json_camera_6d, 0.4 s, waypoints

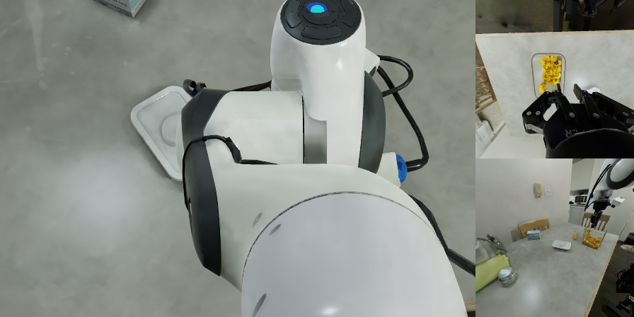R 91 14 884, 6 40 91, -99 14 1, 38. Camera 1014, 0 -42 -91
{"arm": {"position": [0.091, 0.014, 0.884], "rotation": [0.124, 0.906, -0.406, -0.990, 0.140, 0.008], "gripper": 0.038}}

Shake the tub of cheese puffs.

{"arm": {"position": [0.096, 0.042, 0.942], "rotation": [0.124, 0.905, -0.406, -0.990, 0.140, 0.008], "gripper": 0.034}}
